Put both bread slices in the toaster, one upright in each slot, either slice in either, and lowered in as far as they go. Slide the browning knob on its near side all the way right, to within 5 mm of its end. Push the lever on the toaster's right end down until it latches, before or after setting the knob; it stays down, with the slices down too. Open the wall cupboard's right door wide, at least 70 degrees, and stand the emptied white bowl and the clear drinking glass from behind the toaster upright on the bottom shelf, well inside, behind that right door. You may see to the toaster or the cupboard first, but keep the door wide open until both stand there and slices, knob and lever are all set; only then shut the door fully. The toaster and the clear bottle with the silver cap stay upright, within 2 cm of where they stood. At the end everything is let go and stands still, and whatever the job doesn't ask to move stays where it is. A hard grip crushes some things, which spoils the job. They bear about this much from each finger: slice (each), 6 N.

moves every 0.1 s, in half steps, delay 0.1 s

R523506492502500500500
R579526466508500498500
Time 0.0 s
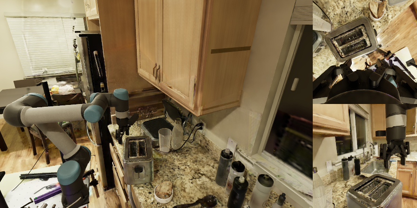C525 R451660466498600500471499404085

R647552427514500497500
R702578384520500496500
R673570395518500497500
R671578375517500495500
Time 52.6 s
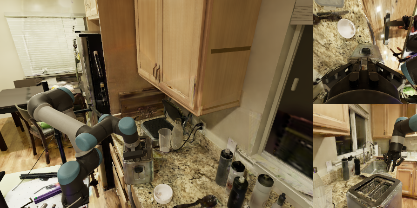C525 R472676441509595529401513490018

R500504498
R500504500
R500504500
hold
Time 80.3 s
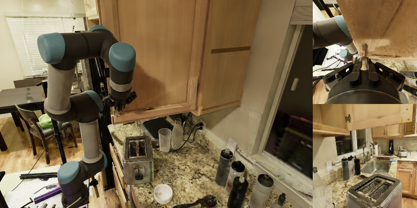C525 R459584420479582553593499537014

R504502491
R502502491500496502490
R502502491
R503502493
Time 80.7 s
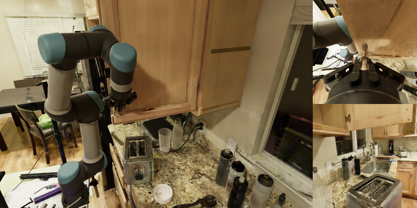C525 R459584419479582553593500538014

R501502496
hold
hold
hold
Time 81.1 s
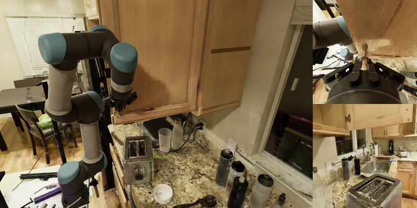C525 R459584418478582553592500539014

hold
R500502500500498500516
R500502500500498500516
R500502500500498500516
R500502500500500500516
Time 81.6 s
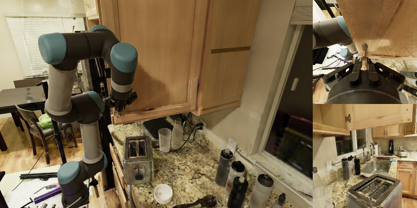C525 R459584418478582553592499539015

R500500500500500502514
hold
hold
hold
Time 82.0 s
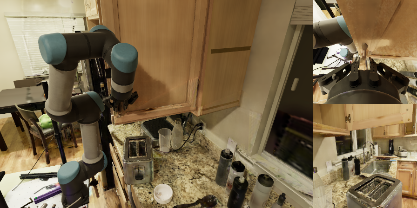C525 R460584418478582553592500539030

hold
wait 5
R503498493
R504496487
R507494482
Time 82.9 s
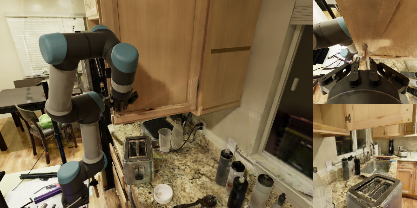C525 R459584418478582553592500539030

R508492478
R508492478
R506492478
R506492480
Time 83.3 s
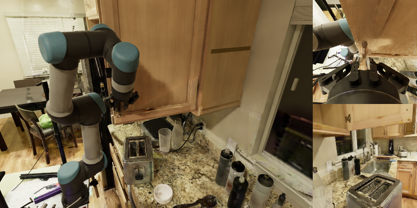C525 R460583416478582553592500539030

R505494483
R505494483
R505496485
R505496485
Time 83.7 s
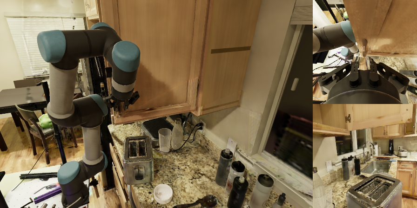C525 R461582414478582553592500539030

R504496487
R504496489
R502496489
R502496489
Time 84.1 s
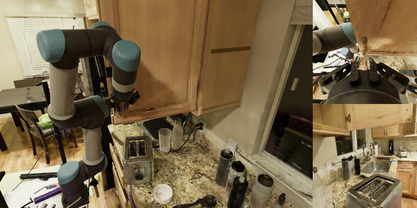C525 R462582413478582553592500539030

R502498489
R502498491
R502498491
R502498491
